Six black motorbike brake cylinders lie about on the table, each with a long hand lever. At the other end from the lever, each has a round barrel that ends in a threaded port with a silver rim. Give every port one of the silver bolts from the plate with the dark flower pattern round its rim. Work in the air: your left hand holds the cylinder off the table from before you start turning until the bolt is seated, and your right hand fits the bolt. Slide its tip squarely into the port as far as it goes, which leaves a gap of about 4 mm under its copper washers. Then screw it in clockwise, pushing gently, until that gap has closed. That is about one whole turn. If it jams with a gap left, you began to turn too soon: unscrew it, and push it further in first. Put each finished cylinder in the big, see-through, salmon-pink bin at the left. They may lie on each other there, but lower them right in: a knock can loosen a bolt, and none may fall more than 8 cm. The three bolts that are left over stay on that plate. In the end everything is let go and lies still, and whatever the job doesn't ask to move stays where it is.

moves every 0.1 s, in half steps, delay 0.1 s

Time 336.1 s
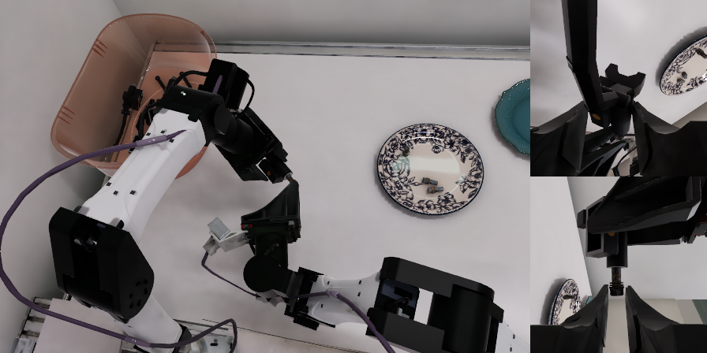C565 R484676324501501600503400501015 L474680333526595519578468554043

R476498523500490500490 L518496466486508492490
R472498525500490500490 L519496460484510491490
R474496525500490500490 L521496462484510491490
R474496523500488500490 L521496462484510489490
R479498518498490498490 L520496464486510490490
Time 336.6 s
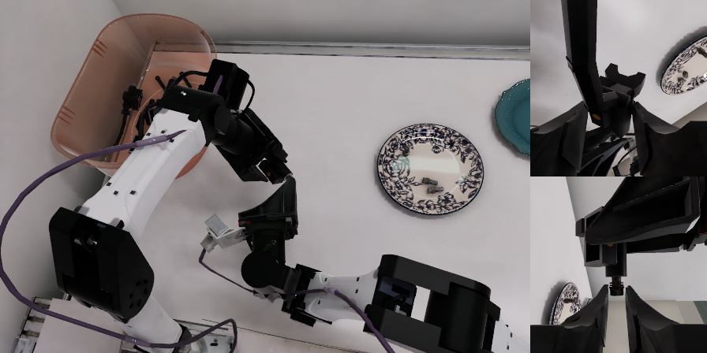C565 R483676325500500600504400500015 L475680333526595518578468554043

R480498516498490498490 L520496466486510490490
R480498516498490498490 L520496466486510490490
R480498516498490498490 L520496466486510490490
R480498516498490498490 L518496466486508490490
R480498516498490498490 L519496468488508490490
R486498513498494498490 L513496479493506493490
R492500510498496498490 L508494490497504494490
R493500507498498498490 L506496499499502496490
R497500507498500498490 L503494506501502496490
R499500506 L503494508504502497490
R499500506502488487524 L503494508
R501500504506474479524 L503494508
R501500504509462470522 L503496506
R503490504513456469500 L499496514
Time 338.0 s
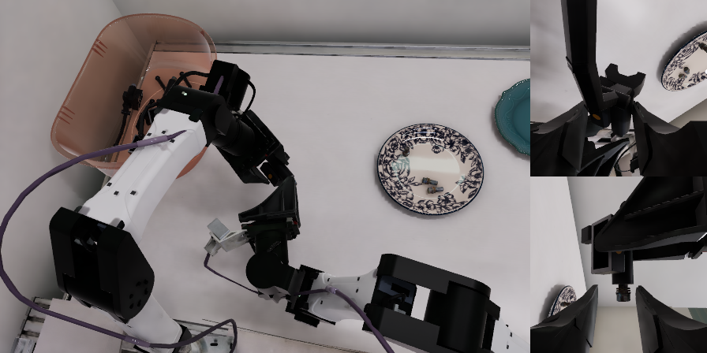C565 R483679325494501600497400500037 L475680332527595516578468554043

R496474503515452473500 L497496517506498499490
R496472503515452471500 L497496517506498499490
R496472501515450471500 L499496514506498499490
R494472499515450471500 L499496514506498499490
R493472497515450471500 L499496514506498499490
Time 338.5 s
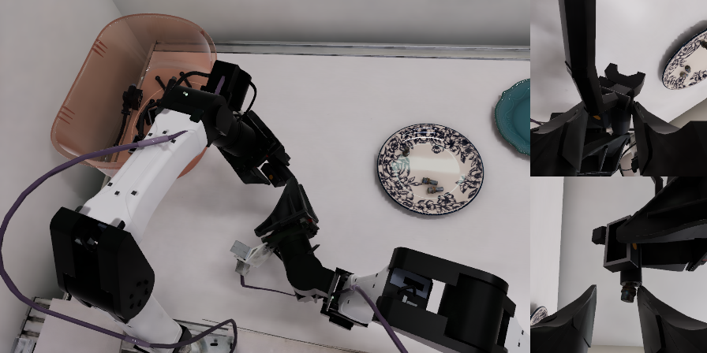C565 R484680325465499594477403490039 L476680332528595516579468553043

R493472495515450471500 L498496513
R491472494513462481500 L498496511
R489472494510474490500 L497498509
R486472492508484499500 L497498507
R491472494506492501500 L497498505
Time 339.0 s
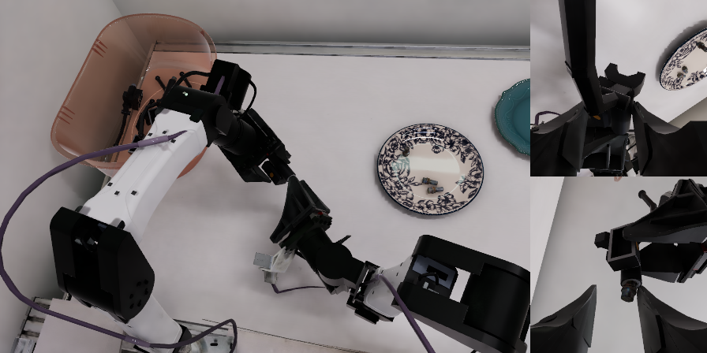C565 R485680326448502585467407482039 L476680333528594518578467552043

R495470495505496503500
R499470496505498505500
R500470498505498505500
R502474500505500505500
R500482500
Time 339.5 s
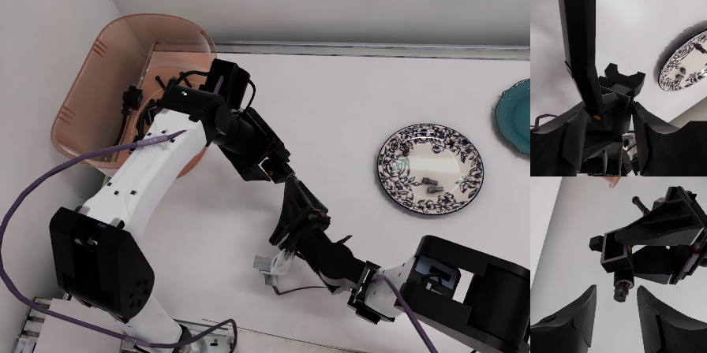C565 R483678325445500583468408479039 L476680333528594519578466553043

R500492500
R500496500
R502496502
hold
hold
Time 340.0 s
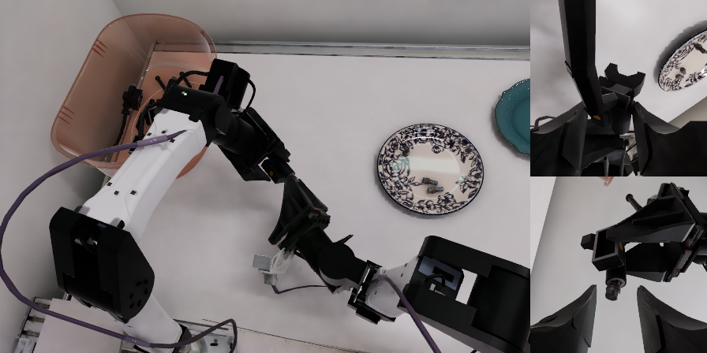C565 R483677325445499583469408478039 L476680333528594519578466553043

hold
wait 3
R501502504
R503502506
R503502506498500500461
R503502506498500500461
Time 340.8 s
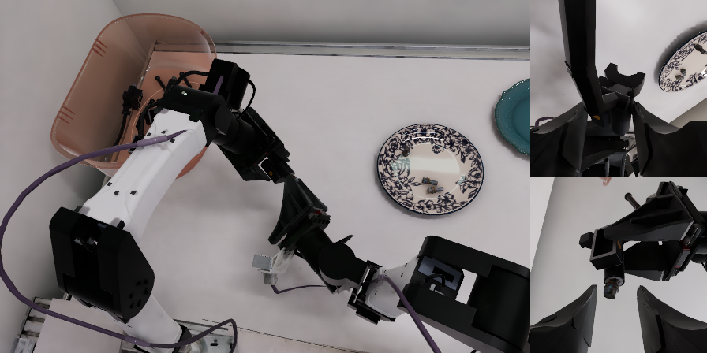C565 R484676325445498583469408478026 L476680333528594519578466553043

R503502506498500500474
R503502504498500500488
R503502504498500500488
R503502506498500498488
R502498510
R501494514
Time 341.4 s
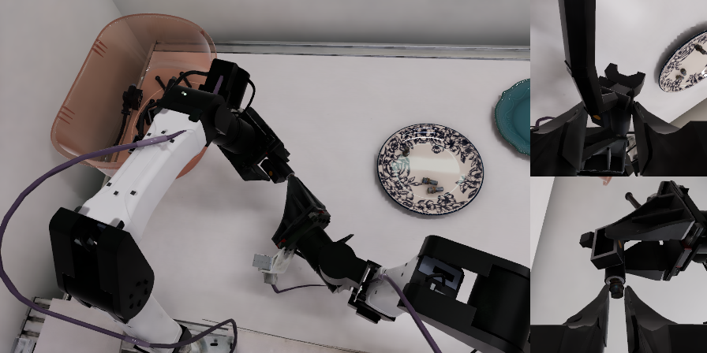C565 R484676325444499583469408478013 L475680333528594519578466553043

R501494514474500537490
R500496512449500576490 L501502496
R500496510426500609490 L501502496
R500496510413500627490 L501502496
R500498510407500637490 L501502496
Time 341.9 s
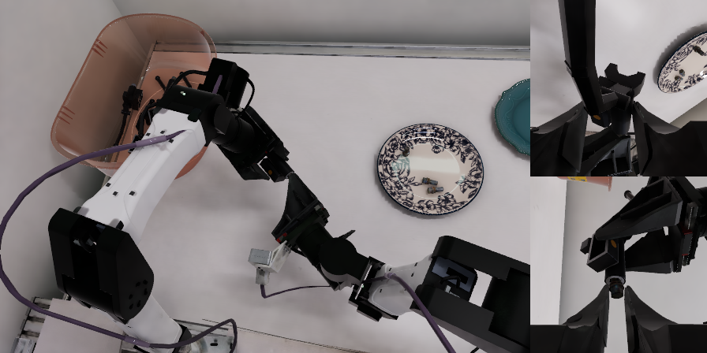C565 R484675326443499582505400503013 L475679334528594520578466553043

R500500510404500641490 L501502496
R500504512402500642490 L499502496
R498506511400500642490 L499502496
R497508509400498644490 L501502496
R499508506400498644490 L503502495
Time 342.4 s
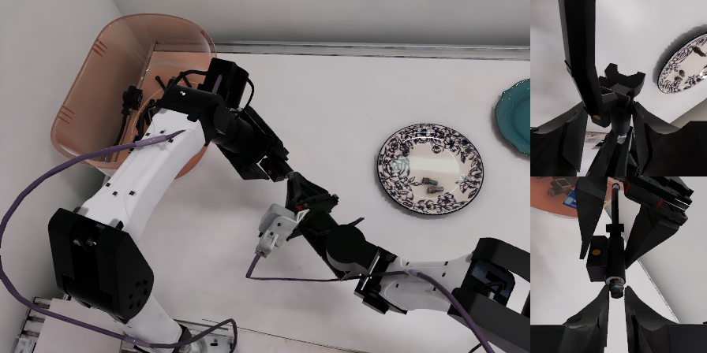C565 R485675328443499582571449548013 L475679334527594520578466553043

R501510504400498644490 L505502493
R500510502398498644490 L505502493
R498510500398498644490 L505502495
R498510500400496644490 L503502495
R496510499400496644490 L503502495
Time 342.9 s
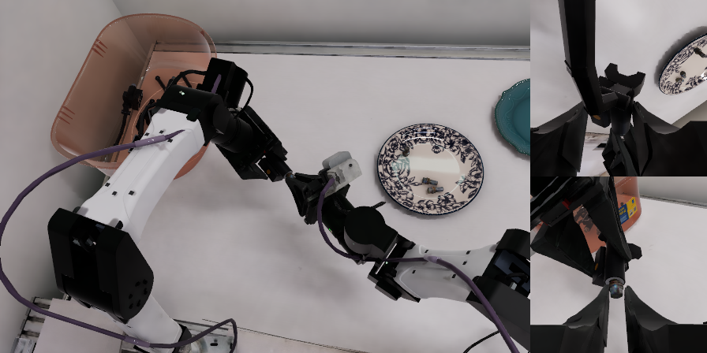C565 R486677328444500583574544551013 L474679334527594520578467553043

R496508499402496644490 L504500497
R492508499402498646490
R492506499403498648490
R492504501403498648490 L504500501
R494502501405498649490 L507500503
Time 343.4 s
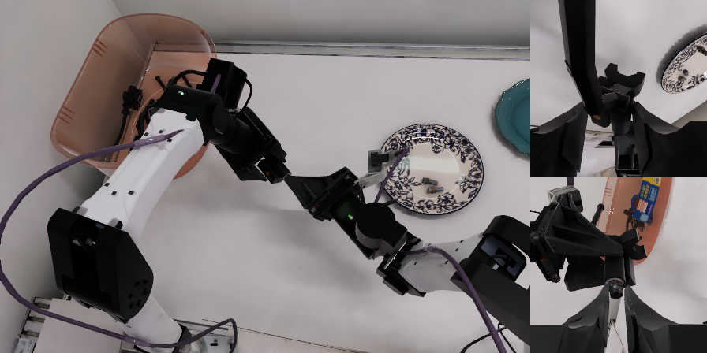C565 R484679327444501583511599506013 L474680333527595519579467553043

R494498501431498612490 L507500503
R496494501456498573490 L508500501
R502494498479500540539 L508500501
R505494493490502524539 L506500501
R504494491497502515535 L504502501
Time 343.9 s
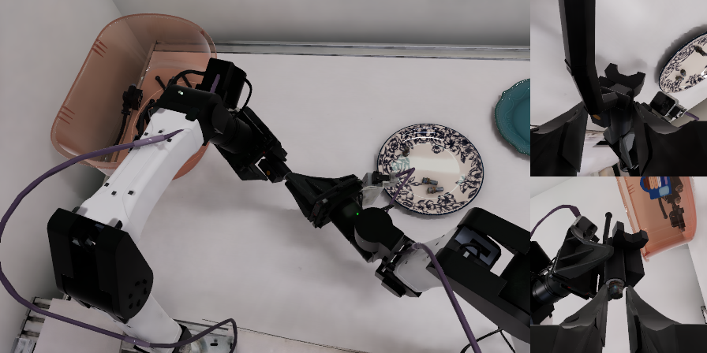C565 R484678327443500582466591477049 L476679333529594518577466553043

R502508489523504467500 L491504508
R501514492547504424500 L486506511503500506490
R497512492573506389500 L484506511503498508490
R497510496586506369500 L484506511503498508490
R497520496592508357500 L484506511503498508490
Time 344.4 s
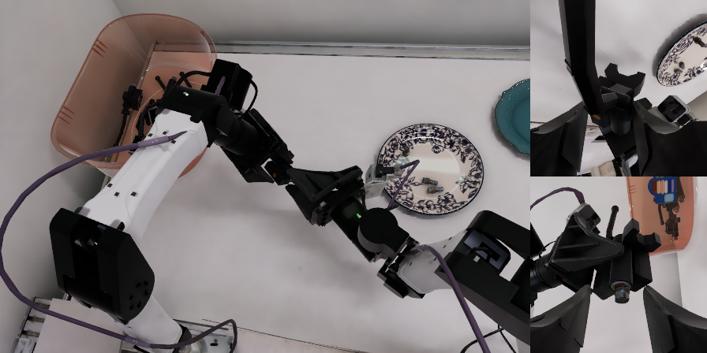C565 R484676326443497582490599497051 L477679332530594517578465553043

R498534498593510349500 L487504508503500506490
R496538499592510347500 L493502505
R494534499594510345500
R494522501596508346500
R495514507598510348500
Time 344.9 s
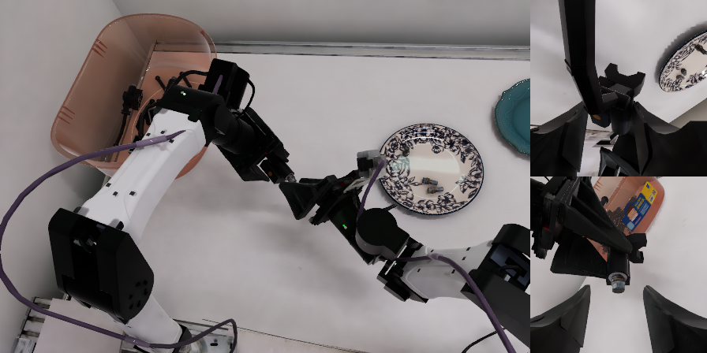C565 R486678326443498582562565544051 L475679333527594519578467553043

R497510509600510348500
R499506508600510348500
R501508508600510348500
R501512508600512346500
R499518506598512346500
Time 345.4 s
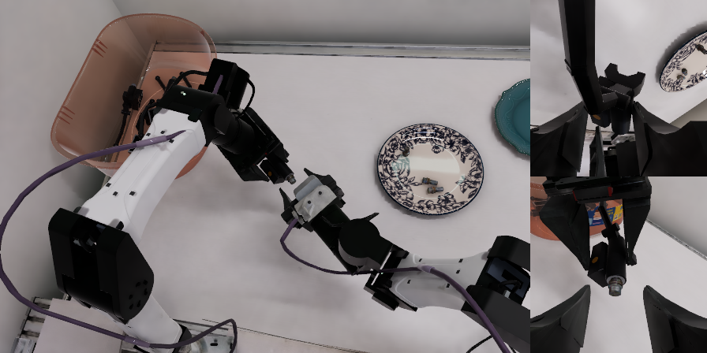C565 R486675327443497582576462552051 L475679333527594519578467553043

R497522507598512346500
R497514505600510348500
R497504505601510352500
R492498501602508356500
R490494500602506356500
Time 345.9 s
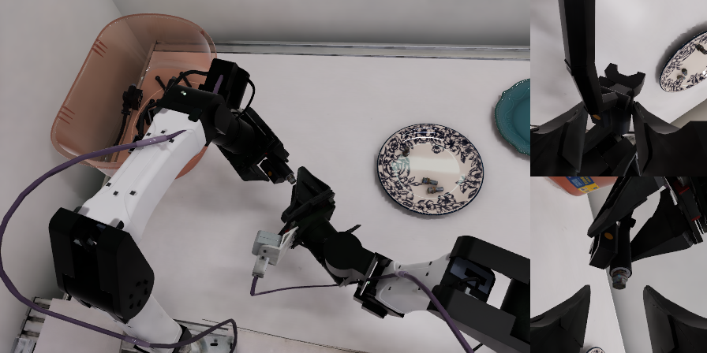C565 R487677327444501583511401509051 L475679333527594519578467553043

R487492496576504395500
R487492496551504434500
R489492496528504466500
R489500498515504483500
R491508497508504490500
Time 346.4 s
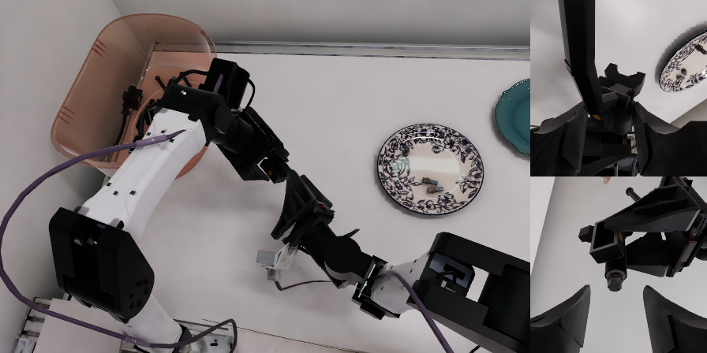C565 R485675327444499583469408478051 L475679333527594519578467553043

R491512497505502493500
R491512497
R491508497
R493500497
hold
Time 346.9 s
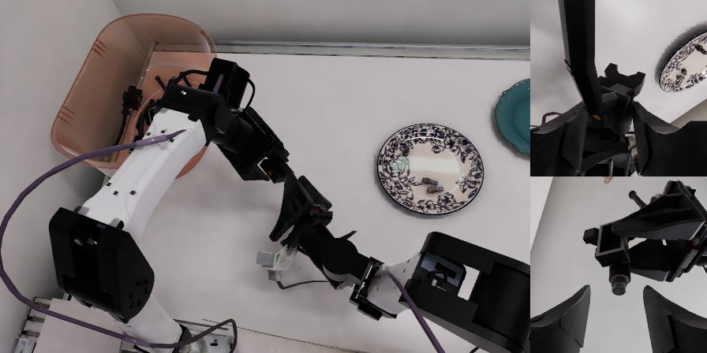C565 R484676326445499583465410476051 L475679333527594519578467553043

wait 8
R498504498
R495508495
R495508495
R495506495
R498502498498500500460
